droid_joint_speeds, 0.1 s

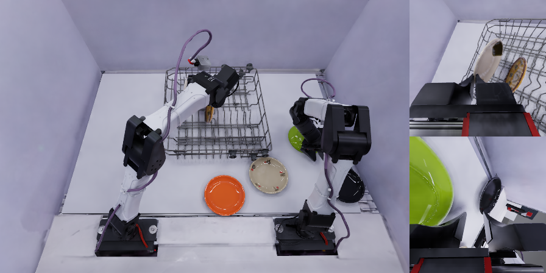R joints -4 121 77 -69 44 45, 257 -420 43, -35 -67 -66, -48 -47 74, 46. L joints -41 125 121 -65 -61 -43, 436 106 210, 70 55 -46, 42 -84 -36, 5. Camera -117 47 858, 50 -1 -86, -1 -100 1

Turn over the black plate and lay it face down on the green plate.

[0.00, -0.02, -0.02, 0.04, -0.01, -0.04, 0.45, 0.00, 0.00, 0.00, 0.00, 0.00, 0.00, 1.00]
